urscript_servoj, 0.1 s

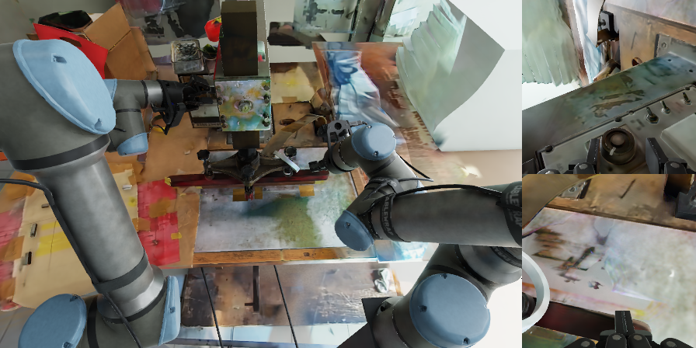R joints -47 -84 -148 -10 76 27, 437 -214 99, 52 13 -84, 21 -98 -1, 0. L joints -78 -113 -116 -1 31 155, 648 115 221, 48 -77 -41, 7 50 -86, 42. Camera -116 -13 764, 63 -2 -78, -4 -100 -1
servoj([-0.8159, -1.4701, -2.5750, -0.1744, 1.3229, 0.4726]) # right
rq_move(254) # right
servoj([-1.3597, -1.9681, -2.0244, -0.0196, 0.5412, 2.7046]) # left
rq_move(132) # left

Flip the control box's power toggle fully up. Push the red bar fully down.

servoj([-0.8174, -1.4976, -2.5859, -0.1372, 1.3236, 0.4713]) # right
rq_move(255) # right
servoj([-1.3597, -1.9614, -2.0229, -0.0252, 0.5413, 2.7038]) # left
rq_move(134) # left
